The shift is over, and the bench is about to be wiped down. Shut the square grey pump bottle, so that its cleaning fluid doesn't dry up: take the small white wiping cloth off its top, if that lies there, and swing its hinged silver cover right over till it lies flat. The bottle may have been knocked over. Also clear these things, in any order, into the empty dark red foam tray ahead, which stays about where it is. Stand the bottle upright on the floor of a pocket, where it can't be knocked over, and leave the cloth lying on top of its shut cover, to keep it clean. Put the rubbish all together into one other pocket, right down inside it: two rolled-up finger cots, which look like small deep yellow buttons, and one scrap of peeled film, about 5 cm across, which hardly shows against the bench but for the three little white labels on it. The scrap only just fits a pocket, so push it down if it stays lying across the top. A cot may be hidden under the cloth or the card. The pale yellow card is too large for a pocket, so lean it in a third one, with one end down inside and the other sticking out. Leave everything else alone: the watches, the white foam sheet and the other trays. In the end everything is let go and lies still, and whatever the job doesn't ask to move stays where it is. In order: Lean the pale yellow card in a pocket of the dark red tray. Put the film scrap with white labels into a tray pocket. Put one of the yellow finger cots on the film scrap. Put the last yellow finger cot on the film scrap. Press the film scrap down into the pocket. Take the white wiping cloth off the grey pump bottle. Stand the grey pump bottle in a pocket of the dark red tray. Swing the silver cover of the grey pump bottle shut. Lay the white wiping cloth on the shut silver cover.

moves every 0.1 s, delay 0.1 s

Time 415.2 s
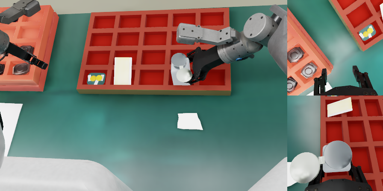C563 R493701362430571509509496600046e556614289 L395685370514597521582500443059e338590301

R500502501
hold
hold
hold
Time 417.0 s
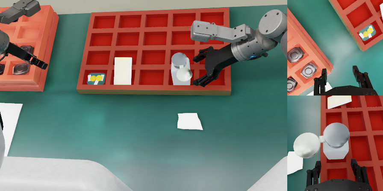C563 R502701362430571506508500600066e556614290 L395685370514597521582500443059e338590301

R511495502
R509495502
R508495502
R508496502
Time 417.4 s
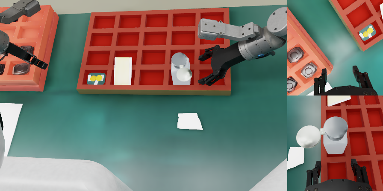C563 R505700362430571506508500600066e557613289 L395685370514597521582500443059e338590301

R508496501
R508496501
R506496502
R503497502e500495503
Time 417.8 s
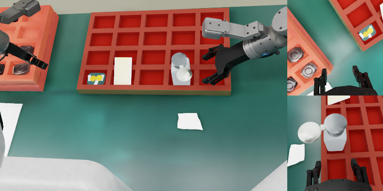C563 R508699361430571506508500600066e558613288 L395685370514597521582500443059e338590301

R502498502e499495503
R503500500
R502500501
R502499501
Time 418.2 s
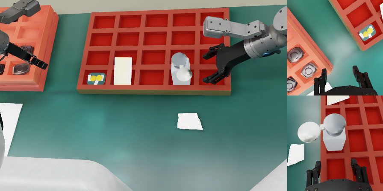C563 R508698362429571506509500600066e558611289 L395685370514597521582500443059e338590301

hold
hold
hold
hold
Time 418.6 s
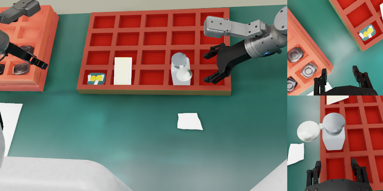C563 R508698362430571506509500600066e558611289 L395685370514597521582500443059e338590301

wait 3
R498502498500501501500e501502498
R494504494500503504500e505504492
R489507489501508507500e512507482
R487508484502512509500e518508472
R487505479502515510500e521507464
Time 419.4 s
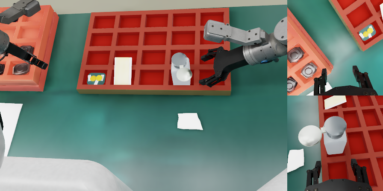C563 R505699360426565514517498599066e561613284 L395685370514597521582500443059e338590301

R489501477502517510500e522504460
R492496476501518509500e522499458
R496492476500519507500e520494458
R498488477500518506500e518490461
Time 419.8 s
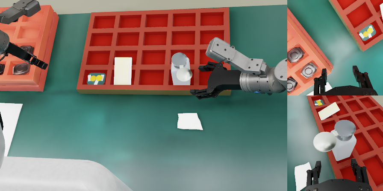C563 R501699354424555534539498592066e568614270 L395685370514597521582500443059e338590301

R500486478500516504500e515487465
R502487480500513502500e511486472
R502490484500510502500e508487480
R501495489499506501500e504492488
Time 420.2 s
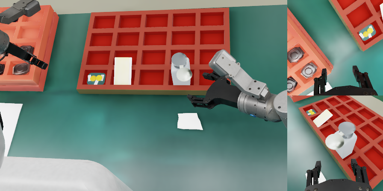C563 R502692346432550553561499579066e574609255 L395685370514597521582500443059e338590301

R500498495e502497495
hold
hold
hold
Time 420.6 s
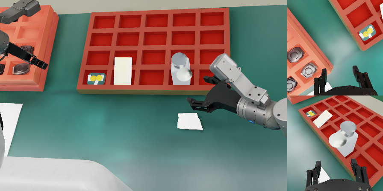C563 R502691344433550555564500577066e574607253 L395685370514597521582500443059e338590301

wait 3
R496501503500500500460
R493502505500500500460
R490502507501499500460
R491501508501499500466
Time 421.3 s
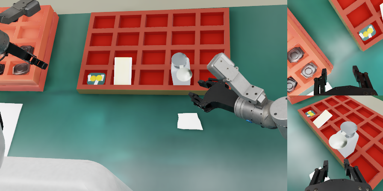C563 R500692345433550555564500577029e574608254 L395685370514597521582500443059e338590301

R491501508500500500478
R491501508500500500494
R490501508
R491502509
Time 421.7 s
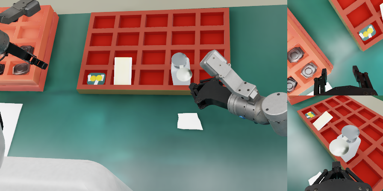C563 R497693347433550555563500577000e573610256 L395685370514597521582500443059e338590301

R494490507
R498478504
R499471506
R498472508
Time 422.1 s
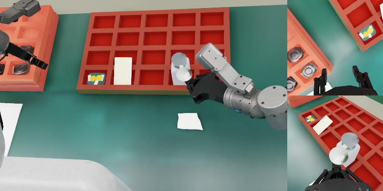C563 R495689349433551555564501577000e573610256 L395685370514597521582500443059e338590301

R496475514
R495478518
R494485523
R492490526
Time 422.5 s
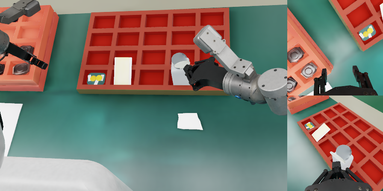C563 R494680355433551555564500577000e573608257 L395685370514597521582500443059e338590301

R494501526
R494508525
R496511514
R498509505
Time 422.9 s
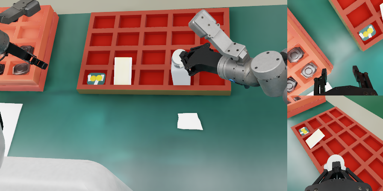C563 R492681364433550555564500577000e571612263 L395685370514597521582500443059e338590301

R499507500
R498505498
R498503499
R499502499
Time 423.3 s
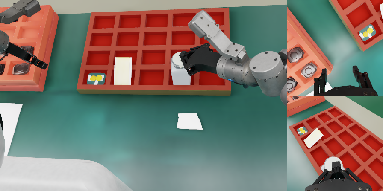C563 R492683365433550555564500577000e570613264 L395685370514597521582500443059e338590301

R500481498500500500540
R502460496500500500540
R505446498502500500540
R507446497502499500534
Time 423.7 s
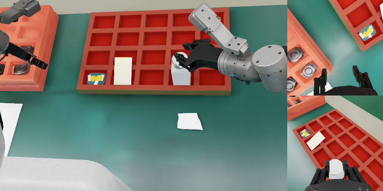C563 R493673363434551555564501577035e572609261 L395685370514597521582500443059e338590301

R507447495501499500521
R507446496501500500510
R504467498
R501488500
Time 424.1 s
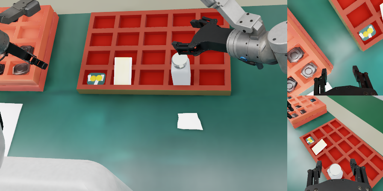C563 R496654362433550555564501577062e576600256 L395685370514597521582500443059e338590301

hold
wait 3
R497506497499498498500e499501503
R490525488497493494500e498504509
R482547476494486489500e495507518
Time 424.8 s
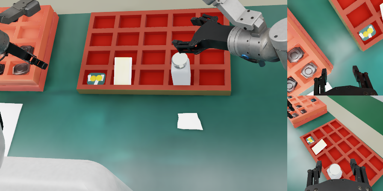C563 R495654360433552553562499579063e575600256 L395685370514597521582500443059e338590301

R481564464491481483500e492508526
R487572458490477478500e489507532
R497573457490476475500e487504535
R510566461492477474500e486500535
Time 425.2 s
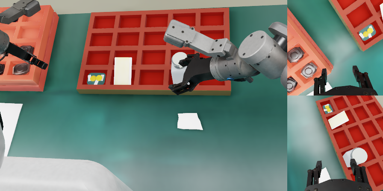C563 R490682345440576525536497593063e573602266 L395685370514597521582500443059e338590301

R520554468493479475500e487496531
R524539478495484479500e489495525
R518522490498491487500e493496515
R507508497499497495500e497498506
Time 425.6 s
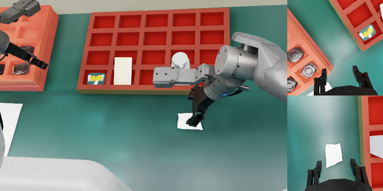C563 R497702332463593504510500600063e568601277 L395685370514597521582500443059e338590301

R501502500
hold
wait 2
R495514500
R491528499500499499500
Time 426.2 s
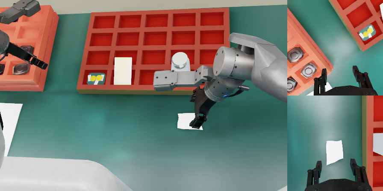C563 R498703332466594503508500600063e567602279 L395685370514597521582500443059e338590301

R488537496
R492524496
R497513497
R500510500
